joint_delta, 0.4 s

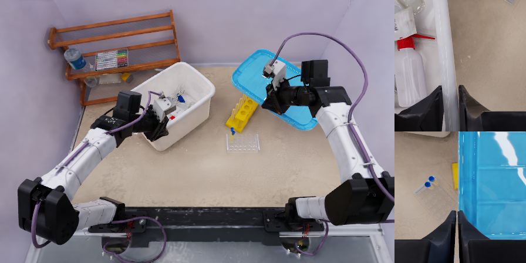R joints 3 77 75 -45 -35 -33, 335 -206 246, 52 60 -61, 76 -65 1, 2. L joints -19 71 54 -29 27 26, 285 136 168, 41 -63 -66, -84 -55 1, 17. Camera -143 6 898, 50 2 -87, 0 -100 -2

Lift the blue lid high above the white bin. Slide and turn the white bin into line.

R500500500500504500498 L503501504499512508486
